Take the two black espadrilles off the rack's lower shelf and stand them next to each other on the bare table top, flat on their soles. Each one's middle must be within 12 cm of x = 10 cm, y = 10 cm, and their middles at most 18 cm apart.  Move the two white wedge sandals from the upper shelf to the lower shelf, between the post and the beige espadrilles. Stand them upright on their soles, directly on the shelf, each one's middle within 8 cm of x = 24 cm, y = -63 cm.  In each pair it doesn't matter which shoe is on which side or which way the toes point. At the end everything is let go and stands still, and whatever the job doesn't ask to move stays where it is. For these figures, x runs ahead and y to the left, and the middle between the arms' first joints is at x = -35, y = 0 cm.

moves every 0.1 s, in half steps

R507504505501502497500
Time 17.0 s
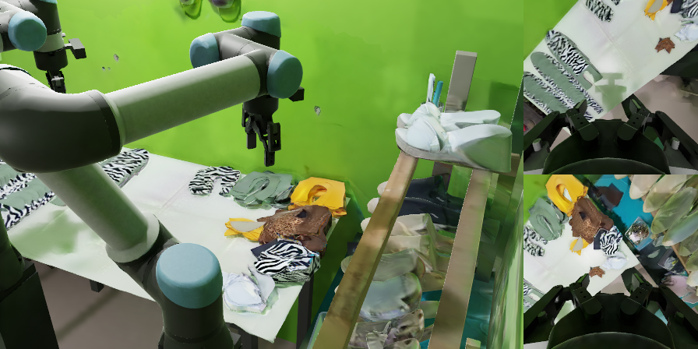C531 R499646509499600497544497410085 L371644568500600500544500410085

R518508511500504496500
R542520525499512487500
R563534538500518479500
R595552559501526469500
R621566576502534460500
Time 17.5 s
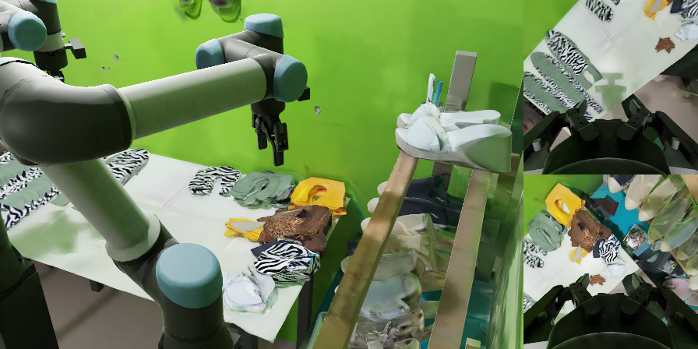C531 R507649514507600497537494407085 L371644568500600500544500410085

R645580591503540452500
R660588601503546448500
R670594606504548445500
R675596611503550443500
R677598611503550441500
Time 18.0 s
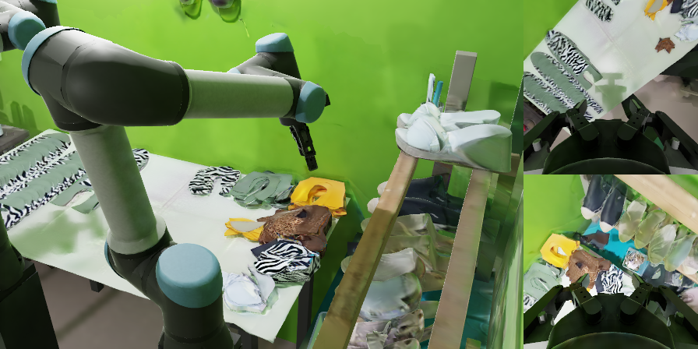C531 R532661529533594494512489401085 L371644568500600500544500410085

R677598611503550441500
R679596610503550441500
R679594610503550441500
R676592610503550441500
R671590608504548442500
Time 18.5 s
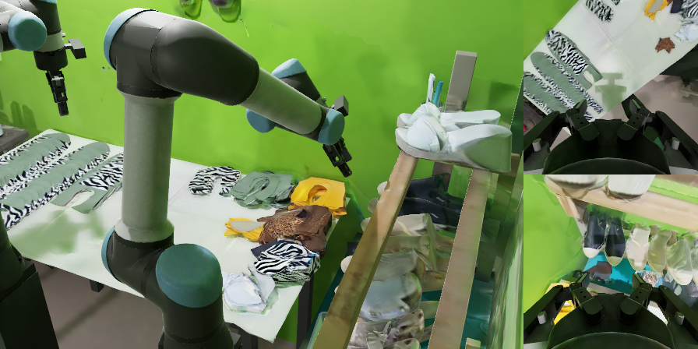C531 R559675546557580483483491402085 L371644568500600500544500410085

R652582596503544448500
R633574586502538455500
R601558565501530465500
R575546547501522474500
R547530531500514484500
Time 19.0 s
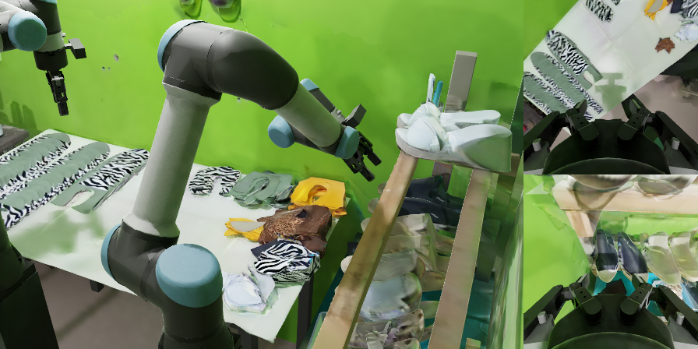C531 R578684557569566472464499407085 L371644568500600500544500410085

R526520518501508490500
R512512509500504496500
R505508504
R501506502
R499506503
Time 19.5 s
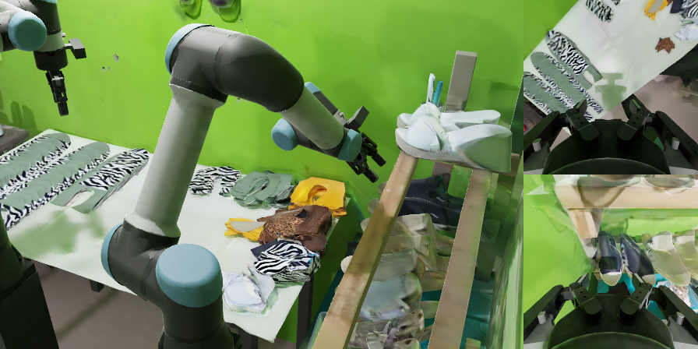C531 R581686559571564471461500408085 L371644568500600500544500410085

R498506501
R498504501
hold
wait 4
R505506497
R510514494
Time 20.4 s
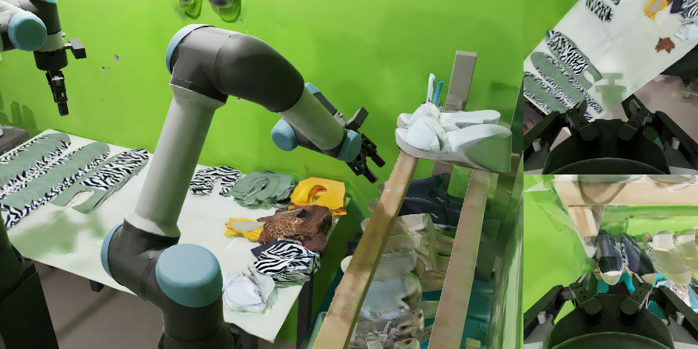C531 R580686559571564470461500408085 L371644568500600500544500410085

R524532486500496500494
R537550479500494500494
R545560474500494500493
R552564473
R552558473
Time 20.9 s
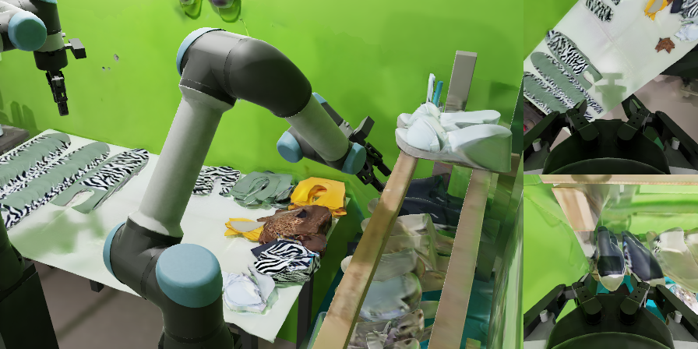C531 R586693557572564472464500407079 L371644568500600500544500410085

R548552475
R541544479
R536536482
R524526486
R516516491
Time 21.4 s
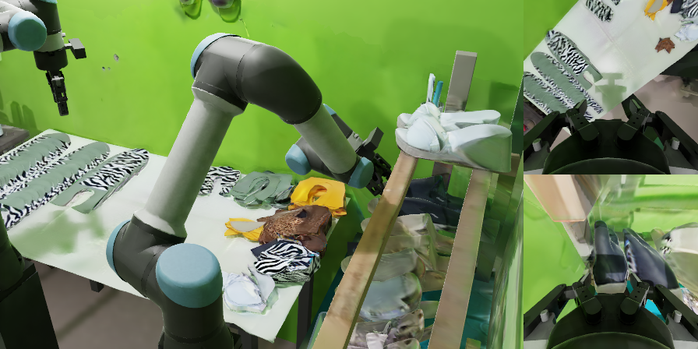C531 R591699554572564472464500407078 L371644568500600500544500410085

R510510494500500500460
R507506496500500500460
R505504497500500500460
R505504497
R503502498500500500460
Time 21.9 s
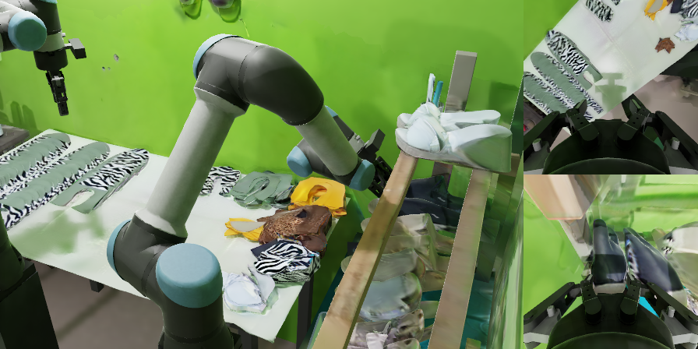C531 R592700554572564472464500407059 L371644568500600500544500410085

R502502499500500500460
R502502499500500500460
R500502500500500500460
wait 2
R492490502
R487478505498500497490
R464470513
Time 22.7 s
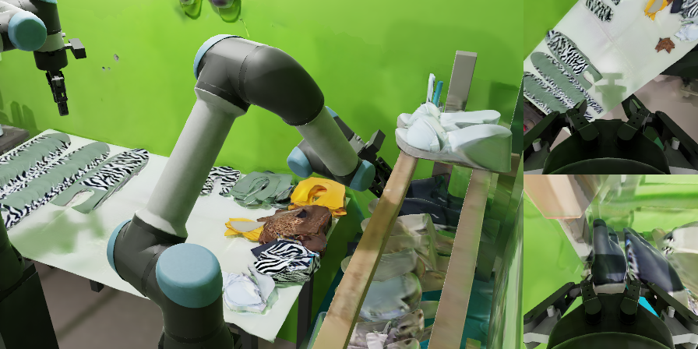C531 R592700554572564472464500407059 L371644568500600500544500410085

R442462523498500492490
R402466537499500494490
R367472549499500494490
R333480562
R308484571
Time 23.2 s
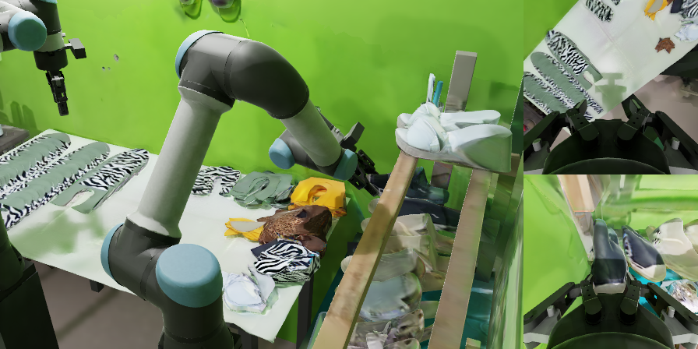C531 R577696560573562471464499407059 L371644568500600500544500410085

R292488576500498496490
R282488577
R272496564500486496490
R265504552500478496490
R261514531501464497490
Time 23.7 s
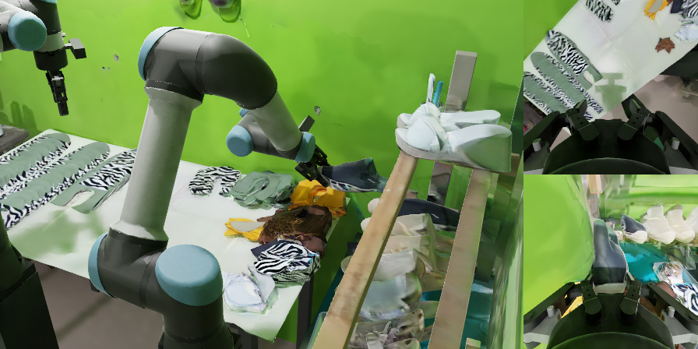C531 R545697571575561474468499405059 L371644568500600500544500410085

R256522516501452497490
R254528503501444497490
R252532495502440499490
R250534492502438499490
R249536490502436499490
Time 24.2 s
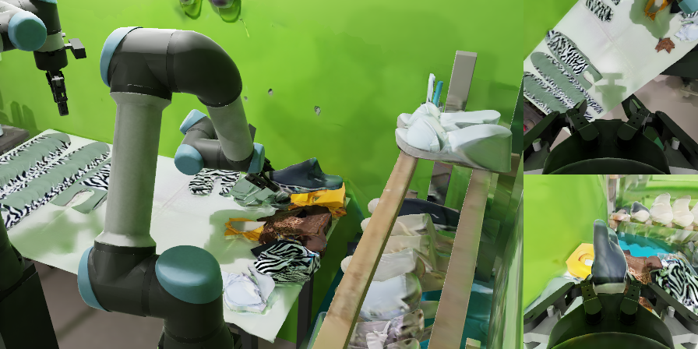C531 R508702572580560496495499400059 L371644568500600500544500410085

R249536490502436499490
R249536490502436499490
R249538490502436499490
R248540488500436500490
R248542488500436500490
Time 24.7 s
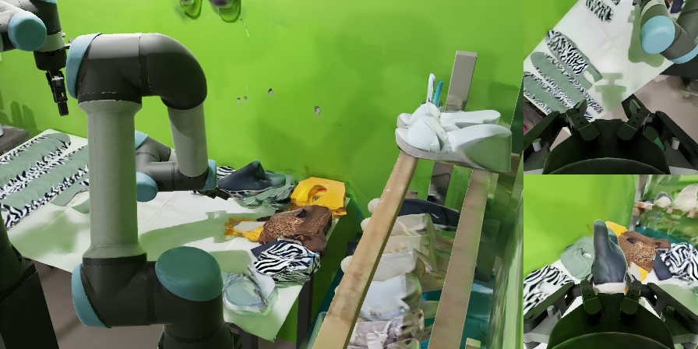C531 R471708572577560523528500404059 L371644568500600500544500410085

R248544488500436500490
R250544487500436500490
R250544487500436500490
R268544488500440500490
R285542490500446500490
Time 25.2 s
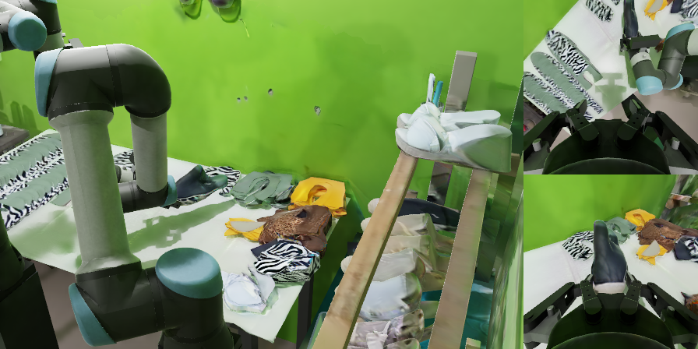C531 R434715570565561546558500418059 L371644568500600500544500410085

R324554498500458500490
R358566504499470503490
R398572507499482503490
R428574511497490504490
R454562508497494504490
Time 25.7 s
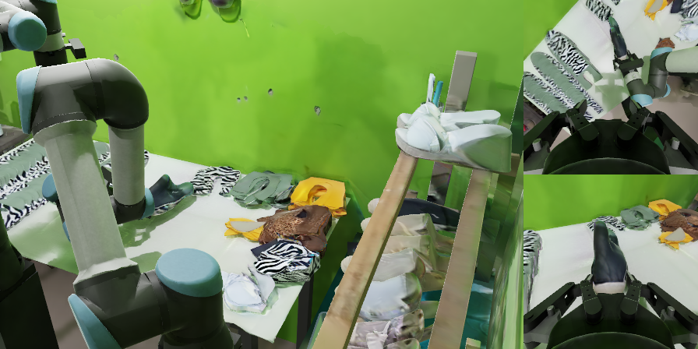C531 R414725571557562554569500428059 L371644568500600500544500410085

R473550506
R484532504499498503526
R490520503499500503526
R494510501501500502526
R496504500501500502526
